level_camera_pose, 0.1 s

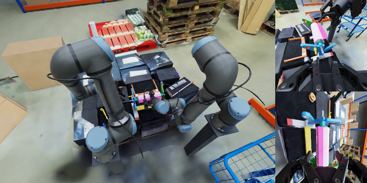R 99 940 640, -18 69 70, -15 -72 68, 87. L -124 942 652, 70 72 -3, -3 -2 -100, 40. Camera 1146, -1 79 61, 100 1 0
R525735410482569570485428568087 L469736413570572497497498400040

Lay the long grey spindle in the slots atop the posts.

R525735410482569570485428568088 L470739411579561494506483402040
